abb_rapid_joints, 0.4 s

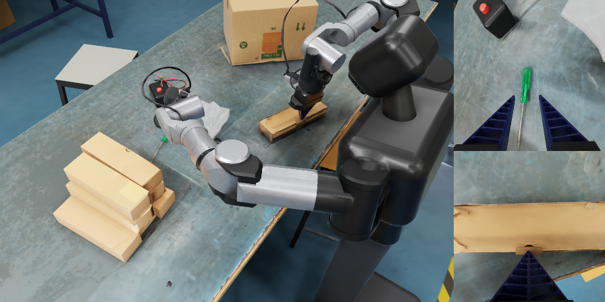R joints 72 -146 -93 -127 -97 76 9, 312 -173 65, 16 -6 -98, -35 -94 -1, 0. L joints -89 49 -74 -55 98 46 135, 644 141 60, 52 -36 -77, -83 -41 -37, 40. Camera -51 758 984, 39 -53 -75, -80 -59 0
T_ROB_R: MoveAbsJ [72.4,-146.5,-93.1,-127.0,-96.6,76.0,8.7], vmax, fine, tool0;
T_ROB_R: g_MoveTo 0.0;
T_ROB_L: MoveAbsJ [-88.8,49.3,-74.1,-55.0,97.8,46.2,134.6], vmax, fine, tool0;
T_ROB_L: g_MoveTo 40.4;

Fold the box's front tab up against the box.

T_ROB_R: MoveAbsJ [73.2,-146.8,-92.7,-124.6,-96.1,75.7,6.7], vmax, fine, tool0;
T_ROB_L: g_MoveTo 40.0;
